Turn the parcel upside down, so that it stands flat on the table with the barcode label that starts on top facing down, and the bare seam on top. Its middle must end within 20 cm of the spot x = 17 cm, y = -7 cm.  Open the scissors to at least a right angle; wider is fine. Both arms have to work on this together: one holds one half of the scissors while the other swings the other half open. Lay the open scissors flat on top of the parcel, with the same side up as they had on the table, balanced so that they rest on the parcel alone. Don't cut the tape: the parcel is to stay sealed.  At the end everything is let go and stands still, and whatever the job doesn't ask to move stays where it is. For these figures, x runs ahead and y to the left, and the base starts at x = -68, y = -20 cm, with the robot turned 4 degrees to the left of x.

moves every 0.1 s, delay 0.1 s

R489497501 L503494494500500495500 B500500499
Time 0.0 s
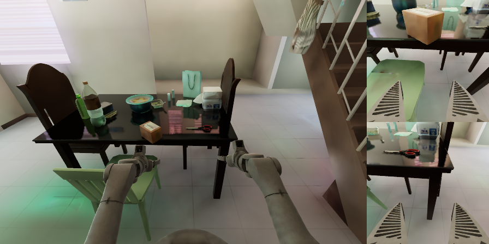C532 R566661412501564577600497501119e554603265 L446663407498566575600500502119e439603260 E500530

R478493503501499499500 L505488487499500490500
R468489504 L508483481499500486500
R466487505502499499500 L510481479499501484500
R473489505 L508487483499501488500
R473489505502499499500 L507487483499500489500
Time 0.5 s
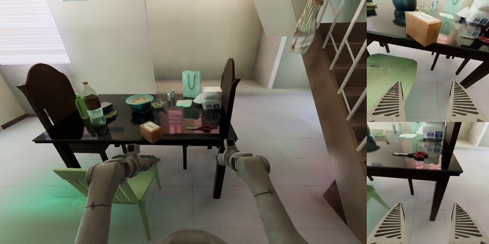C532 R554658413501563578600496502119e549602264 L449656400511565575598481502119e439604255 E500530

R469487506502499498500 L510483480499500486500
R472489505 L508485483499500488500
R473489505502499499500 L509485483499501488500
R469489505 L510482480499501485500
R472490504 L508485483499500488500
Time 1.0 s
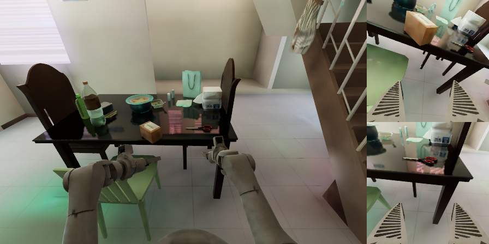C532 R540654414501561579600493504119e543600264 L452648392525562574592460502119e439605251 E500530

R472488505501499499500e494497505 L509485483499500488500
R468488505e494496506 L511481480499501485500e486499486
R474491505 L509485483499501488500e478497485
R474491505500499500500 L503487480498500489500e471495481
R467489504 L503487476497500486500
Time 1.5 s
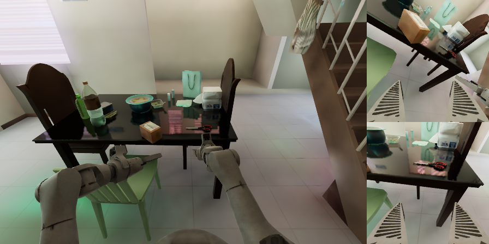C532 R526649416501560580600492505119e538598266 L458639384540554574580440501119e436605245 E500530

R471490504 L500491481497500489500
R471489504500499501500e496495509 L503490481497501489500e484495485
R468488505500498501500e496494512 L506485479498501487500
R476489505 L501490483498500490500
R473490504499499501500 L504488483498500489500
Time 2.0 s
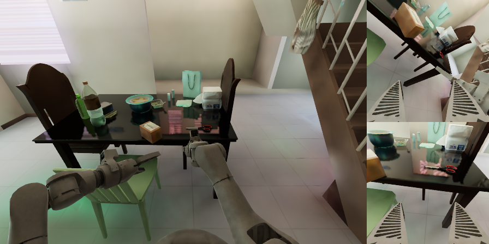C532 R512644417499560580600493507119e533595270 L461630375552545572564423502119e428603237 E500530

R466489504 L506483480498500486500e490495484
R470489504e496492513 L504488483497500489500e487494484
R471486505499499501500e499493514 L502488485497500489500
R475483508500499501500 L504481483498500486500
R477484506 L502485486498500489500e484490483
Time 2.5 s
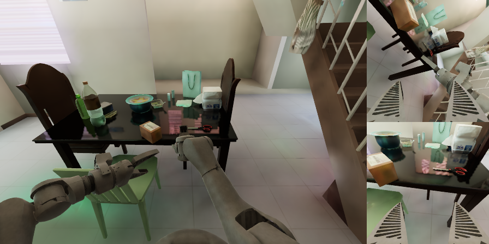C532 R498640418497562578600495508119e529590275 L465621367562534571545411503119e425601231 E500530

R475479503499498502500 L504484485497500488500e478486479
R472471504497498503500e492484519 L504479481497500485500
R473469504497499503500e495484521 L503482481497500485500
R482470506499499501500 L503484484497500487500e484486480
R489482503 L500492492498499493500e484488486
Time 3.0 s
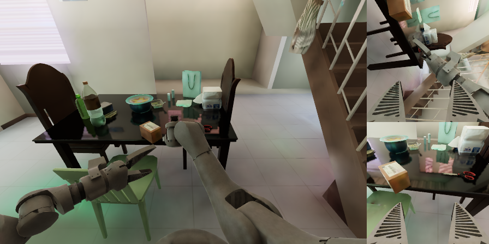C532 R486630419493565576600500510119e525584281 L468609359569519570521402505119e419597222 E500530

R495492501 L499502496
hold
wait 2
B503496505
B507493510
B510489514
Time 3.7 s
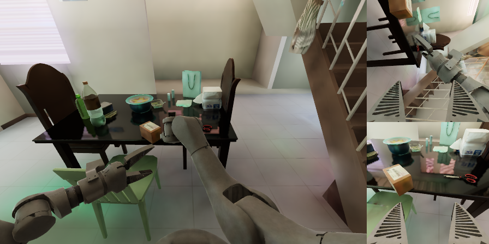C532 R484626419492565576599500511119e524582283 L468608357569517570517402507119e417594219 E500530

B512485516
B514483517
B514482517
B514482518
B515482518
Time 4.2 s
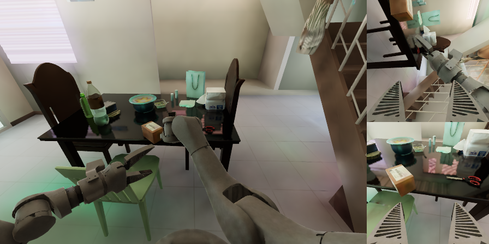C531 R482626421492565576599500511119e522582285 L466608359569517570517402507119e414593221 E500530

B515483518
B515483518
B515482517
B514482517
B514482517
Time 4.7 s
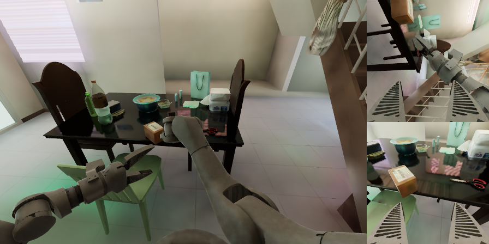C531 R481626422492565576599500511119e522582286 L465608360569517570517402507119e414594222 E500530

B514482517
B514482518
B514482518
B515482518
B515482517
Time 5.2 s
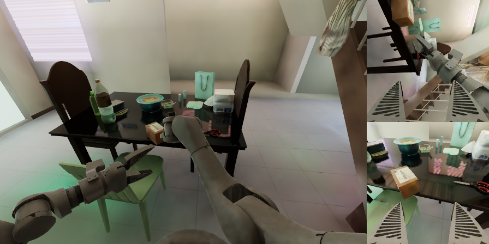C531 R484627421491565576599500512119e525583284 L468609358569517571517402507119e417595220 E500530

B515482517
B514482517
B514482517
B514482518
B514482518
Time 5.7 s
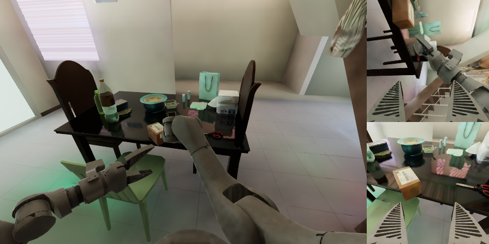C532 R485628421492565576599500510119e524584284 L469610359570517570517402507119e416595221 E500530

B514482518
B514482517
B514482517
B515482517
B515482518
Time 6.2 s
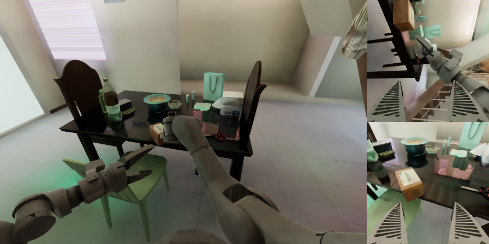C531 R484624423491565576599500511119e525580286 L468606360569517570517402507119e417592222 E500530

B515482518
B514482518
B514482518
B514482517
B514482517
